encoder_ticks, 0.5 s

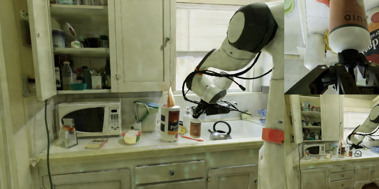R joints 22 -4 -55 -131 48 167 -61, 534 -368 191, 65 -19 -74, 28 96 1, 27. Camera -81 411 431, 85 -52 -10, -52 -85 -1
2293,2007,1425,557,2593,3943,1352,27

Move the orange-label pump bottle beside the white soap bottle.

2216,2240,1431,754,2755,3831,1352,0
